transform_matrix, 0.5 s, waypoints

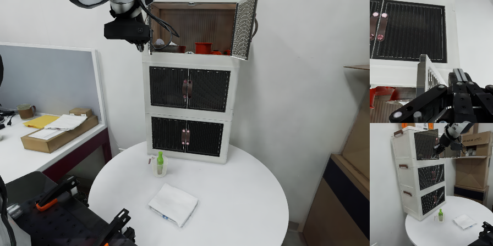R 588 155 601, 67 33 -67, -45 89 -1, 0. Camera 9 -373 618, 80 44 -40, 50 -87 4
matrix: -0.593 -0.447 0.670 0.588 -0.307 0.894 0.325 0.155 -0.745 -0.012 -0.667 0.601; gripper: 0.000

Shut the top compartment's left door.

matrix: -0.583 -0.459 0.671 0.706 -0.303 0.888 0.345 0.076 -0.754 -0.002 -0.657 0.606
